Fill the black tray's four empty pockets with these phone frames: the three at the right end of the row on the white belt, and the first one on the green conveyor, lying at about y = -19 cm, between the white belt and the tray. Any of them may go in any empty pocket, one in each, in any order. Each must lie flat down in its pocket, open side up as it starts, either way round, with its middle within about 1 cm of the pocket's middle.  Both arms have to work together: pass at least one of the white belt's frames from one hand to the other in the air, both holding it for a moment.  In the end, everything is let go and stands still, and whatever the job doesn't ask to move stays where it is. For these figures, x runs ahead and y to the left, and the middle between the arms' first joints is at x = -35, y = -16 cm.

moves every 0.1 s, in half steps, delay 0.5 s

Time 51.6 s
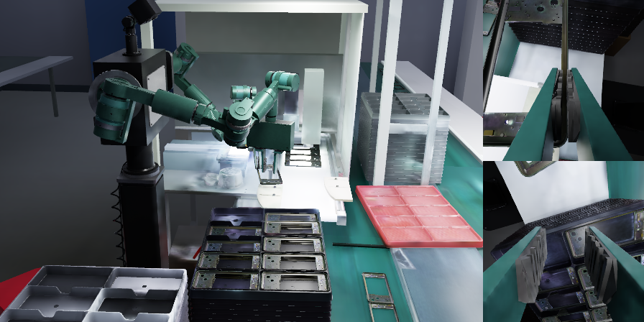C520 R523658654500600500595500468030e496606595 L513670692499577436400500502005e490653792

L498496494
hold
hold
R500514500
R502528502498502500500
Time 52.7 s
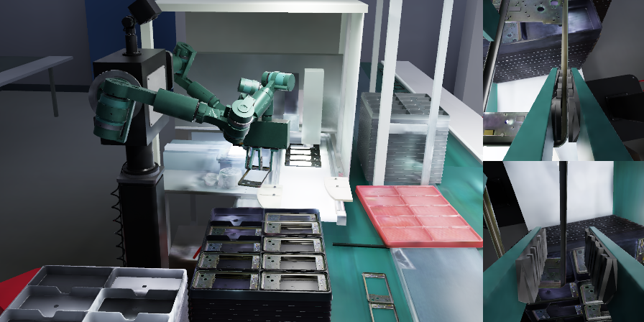C520 R521662662500600500596500472030e496608602 L506664676483577438404500527005e495641778

R500500500500500500480
R500500500500500500491
hold
hold
hold
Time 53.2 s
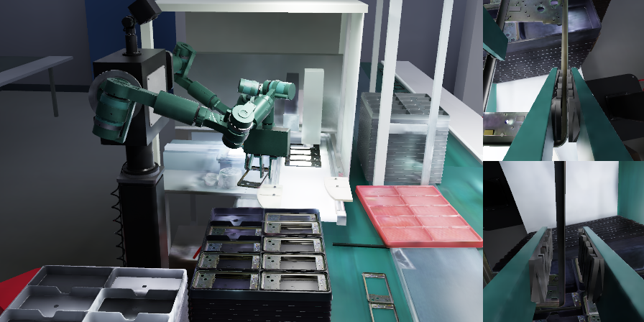C520 R521667662499600500596501471015e495611602 L505665676483577439404500527005e497640779

hold
hold
hold
hold
L500500500500500500526
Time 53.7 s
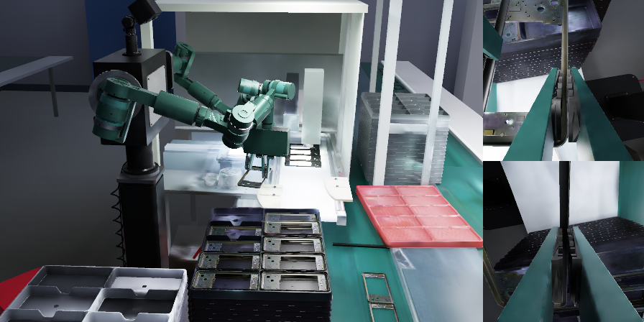C520 R521667662499600500596501472005e495611602 L506664676483577439404500527005e497640779

L500500500500500500526
L500500500500500500518
L500500500500500500507
hold
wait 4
R498502476 L507484517498494500500
